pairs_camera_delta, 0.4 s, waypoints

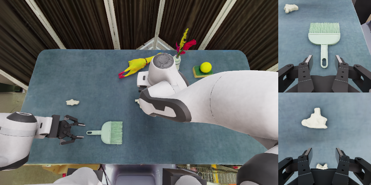R 78 9 800, 0 35 94, 9 -93 35, 48. L -289 192 743, 71 25 66, 1 93 -37, 46. Camera 835, 1 -38 -93

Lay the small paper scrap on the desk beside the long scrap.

R: position x=+148 y=-4 z=+28 rotation rx=-1.4 ry=-7.1 rz=-16.5 grip=-1 | L: position x=+0 y=+0 z=+0 grip=+1
